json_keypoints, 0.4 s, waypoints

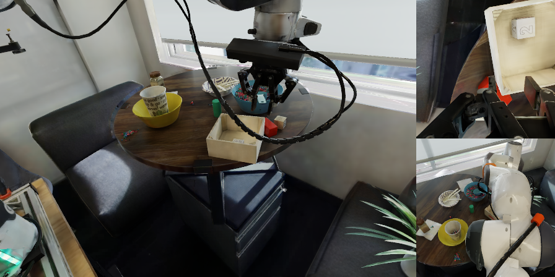R 624 -328 115, -4 9 -100, -23 97 9, 39. Camera 214 -579 393, 52 60 -61, 69 -71 -12
{"arm": {"points": [629.5, -338.7, 234.8, 631.1, -357.3, 112.6, 617.4, -299.7, 118.1]}}

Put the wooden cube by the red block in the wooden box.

{"arm": {"points": [674.8, -396.7, 188.3, 714.6, -387.7, 70.4, 705.5, -323.9, 91.8]}}
